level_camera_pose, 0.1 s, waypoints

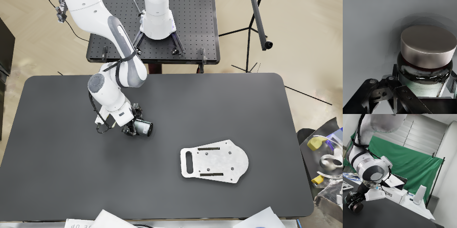R -146 1072 483, 33 94 -7, 29 -3 96, 63. Camera 1102, 0 89 46, 100 0 0
R463768371533594493529497596063

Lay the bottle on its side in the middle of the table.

R463769367533594491527500596023
